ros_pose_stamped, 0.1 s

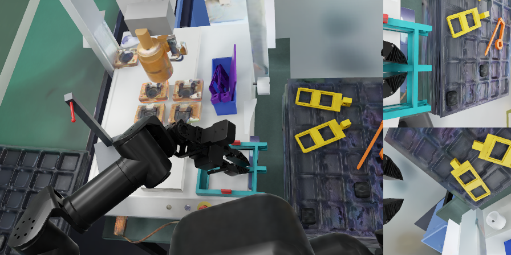R 486 -503 159, 57 15 -81, 73 36 58, 26. L 378 -79 38, -23 -60 -77, -93 37 -1, 11. Camera -1 -9 967, 50 3 -86, -25 -95 -18
right_pose: {position: {x: 0.4859, y: -0.5035, z: 0.1589}, orientation: {x: 0.520, y: 0.796, z: 0.227, w: 0.208}}
right_gripper: {position: 0.0265}
left_pose: {position: {x: 0.3777, y: -0.0787, z: 0.0380}, orientation: {x: 0.526, y: -0.780, z: 0.195, w: 0.278}}
left_gripper: {position: 0.0108}

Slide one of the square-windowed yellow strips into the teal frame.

right_pose: {position: {x: 0.4816, y: -0.5135, z: 0.1206}, orientation: {x: 0.626, y: 0.720, z: 0.265, w: 0.138}}
right_gripper: {position: 0.0269}
left_pose: {position: {x: 0.3826, y: -0.0751, z: 0.0381}, orientation: {x: 0.530, y: -0.779, z: 0.196, w: 0.273}}
left_gripper: {position: 0.0000}
